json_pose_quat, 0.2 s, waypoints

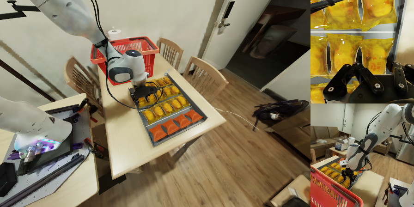R 507 8 38, 0 1 -100, -100 6 0, 59. Camera 385 -421 575, 29 53 -80, 88 -48 -1
{"arm": {"position": [0.507, 0.008, 0.038], "rotation": [0.003, -0.686, 0.728, 0.002], "gripper": 0.059}}

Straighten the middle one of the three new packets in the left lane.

{"arm": {"position": [0.503, 0.008, 0.044], "rotation": [0.000, -0.686, 0.727, 0.003]}}
